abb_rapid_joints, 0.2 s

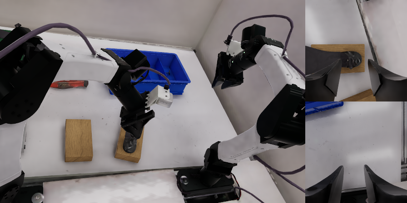R joints -18 72 70 -56 -4 -8, 270 -380 205, 47 -8 -88, -16 -99 0, 36. L joints -56 98 72 -36 40 40, 136 -63 130, -35 -65 -68, -93 32 16, 46. Camera -267 192 715, 61 -39 -69, -25 -92 30
T_ROB_R: MoveAbsJ [-18.2,72.5,69.8,-56.5,-4.5,-7.9], vmax, fine, tool0;
T_ROB_R: g_MoveTo 35.8;
T_ROB_L: MoveAbsJ [-56.3,98.3,71.7,-35.7,40.1,39.5], vmax, fine, tool0;
T_ROB_L: g_MoveTo 46.1;

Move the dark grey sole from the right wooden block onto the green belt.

T_ROB_R: g_MoveTo 36.3;
T_ROB_L: MoveAbsJ [-56.2,99.4,68.1,-30.9,40.0,39.9], vmax, fine, tool0;
T_ROB_L: g_MoveTo 46.3;
